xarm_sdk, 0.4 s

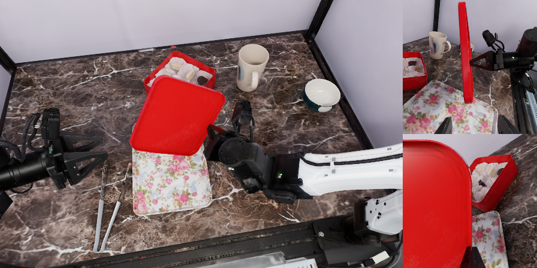R 276 -75 159, 89 29 -34, 3 -81 -59, 2. L 226 174 237, 26 -95 -17, -91 -30 29, 47. Camera -35 4 716, 48 -8 -88, -16 -99 0
right.set_servo_cartesian([276.1, -75.1, 159.0, -120.2, -46.8, -49.0])
right.set_gripper_position(15)
left.set_servo_cartesian([225.9, 174.2, 236.8, 120.2, -70.2, -13.5])
left.set_gripper_position(418)

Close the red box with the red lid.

right.set_servo_cartesian([276.8, -71.6, 173.6, -115.8, -46.6, -52.7])
right.set_gripper_position(0)
left.set_servo_cartesian([226.1, 174.4, 236.6, 120.2, -70.2, -13.5])
left.set_gripper_position(408)
